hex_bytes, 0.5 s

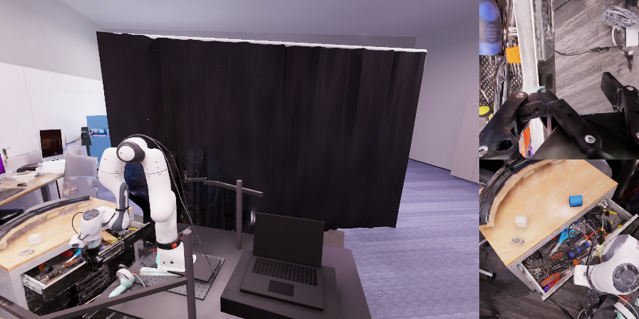R -773 837 1031, -23 96 13, 87 26 -42, 56. Camera 755, 0 24 97, 100 0 0

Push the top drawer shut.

7B74DC9B2AC983788A560
